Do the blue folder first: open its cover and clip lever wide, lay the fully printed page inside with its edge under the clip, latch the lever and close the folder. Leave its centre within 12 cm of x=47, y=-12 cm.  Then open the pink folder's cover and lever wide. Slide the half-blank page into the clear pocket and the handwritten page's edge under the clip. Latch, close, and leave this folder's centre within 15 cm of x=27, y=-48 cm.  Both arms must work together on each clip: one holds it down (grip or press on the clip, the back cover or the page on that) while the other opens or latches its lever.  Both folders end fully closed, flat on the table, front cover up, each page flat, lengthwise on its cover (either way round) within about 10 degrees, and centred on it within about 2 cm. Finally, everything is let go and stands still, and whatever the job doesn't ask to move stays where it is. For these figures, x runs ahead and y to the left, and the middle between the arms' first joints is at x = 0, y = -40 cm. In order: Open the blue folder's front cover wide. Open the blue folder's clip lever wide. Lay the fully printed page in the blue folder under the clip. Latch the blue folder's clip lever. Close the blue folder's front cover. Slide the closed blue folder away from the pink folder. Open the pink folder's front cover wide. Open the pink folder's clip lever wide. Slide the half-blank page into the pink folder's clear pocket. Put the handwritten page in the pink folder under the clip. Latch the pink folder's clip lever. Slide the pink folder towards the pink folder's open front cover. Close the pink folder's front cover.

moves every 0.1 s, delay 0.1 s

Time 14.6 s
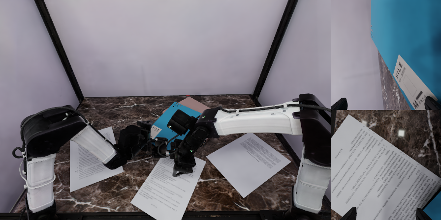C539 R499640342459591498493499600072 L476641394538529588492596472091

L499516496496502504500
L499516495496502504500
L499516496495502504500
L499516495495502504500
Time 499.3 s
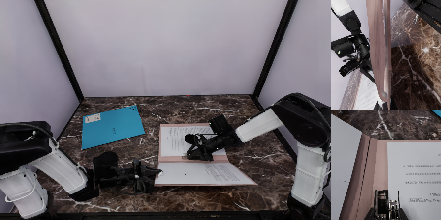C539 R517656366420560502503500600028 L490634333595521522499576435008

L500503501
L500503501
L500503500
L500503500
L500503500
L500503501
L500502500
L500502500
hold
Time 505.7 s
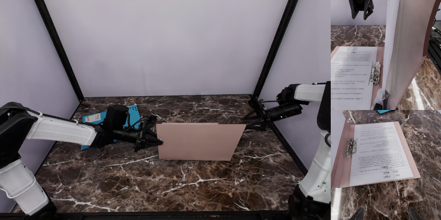C539 R582631390420557517520499598054 L491623359595532498499497400008

hold
hold
hold
hold
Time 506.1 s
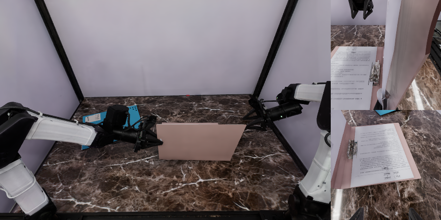C539 R582631389419557517520500598054 L491623359595532498499497400008

L501500510493500500493
L502501520486501500493
L502502528480501500493
L500504530477501500493
L500506524474502500493
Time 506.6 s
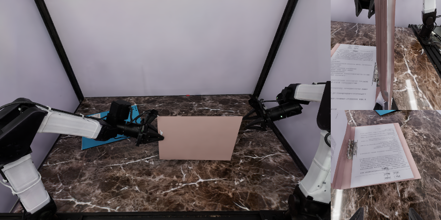C539 R582631389419557517520500598054 L492623367595532495500485401008

L500506521473503500493
L500507520472503500493
L500508519471502500493
L499510518471502500493
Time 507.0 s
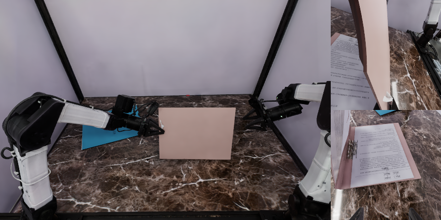C539 R582631389419557517520500598054 L492626376594530487500461408008

L499510517471502500493
L500511516472501501506
L500511515472500502500
L500512513475498504514
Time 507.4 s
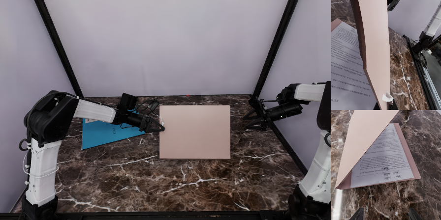C539 R582631389419557517520500598054 L492631384594527480502437422008

L500512512476496506500
L500514511478494508507
L500516511478493510500
L500518510478492513509
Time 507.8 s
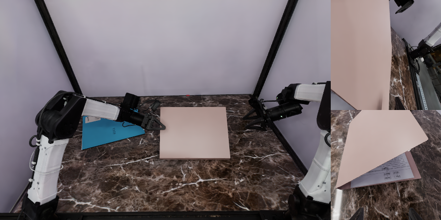C539 R582631389419557517520500598054 L493635388594527478508422438020

L499521511479491517510
L499524510479491519519
L498526510479491521512
L498529507478493521522
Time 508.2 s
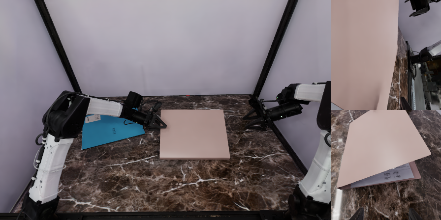C539 R582631389419557517520500598054 L494638393591534478522413455036

L497531505476494522514
L494527502477496519518
L490523500478497517510
L483514499482498513509
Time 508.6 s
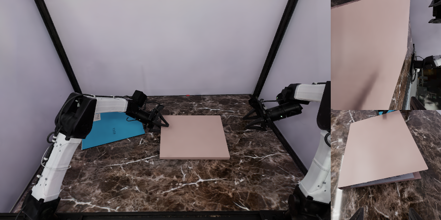C539 R582631389419557517520500598054 L494644397586544475537411474059

L476506500486499509500
L471496500490500507500
L467488503494501504500
L471469501497502503500
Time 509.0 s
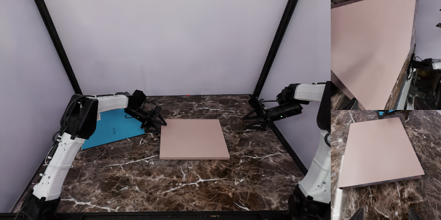C539 R582631389419557517520500598054 L489645399583547471545412487065

L477455497498503502500
L481444493497503502500
L482437491497503501500
L486459487495503502500
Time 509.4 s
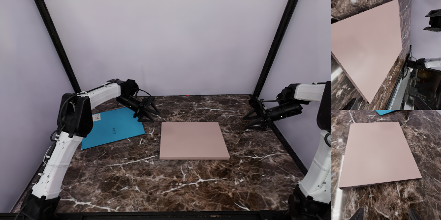C539 R582631389419557517520500598054 L483629404584548474545412485065

L489484485493503502500
L492507483490503503500
L495513488492503503500
L497509492495502501500
